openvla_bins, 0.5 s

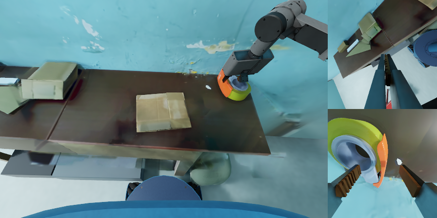R 297 -131 618, -3 36 93, -99 11 -8, 61. L -488 -14 195, -2 9 100, 77 64 -4, 0. Base. Head 0 57. Camera 545, 0 -54 -84

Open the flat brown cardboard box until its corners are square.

127 125 123 127 127 127 230 128 128 128 128 128 128 0 128 128 128 128 128
